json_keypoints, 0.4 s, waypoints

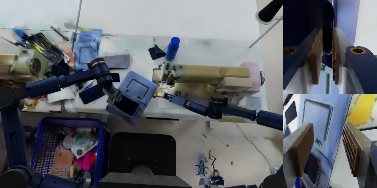R 442 -83 70, 40 70 -59, -8 -62 -78, 30. L 407 171 76, 3 -3 -100, 43 90 -1, 8. Camera 144 20 1174, 26 1 -97, 5 -100 0
{"right": {"points": [393.7, -166.6, 140.5, 443.8, -67.2, 89.2, 439.9, -97.9, 50.1]}, "left": {"points": [403.6, 174.0, 196.1, 413.0, 183.7, 76.0, 400.6, 158.0, 76.3]}}

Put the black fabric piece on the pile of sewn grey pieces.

{"right": {"points": [393.5, -166.4, 140.7, 443.9, -66.5, 90.0, 439.7, -98.4, 49.5]}, "left": {"points": [384.4, 176.4, 296.9, 412.1, 159.8, 180.7, 404.9, 138.3, 184.4]}}
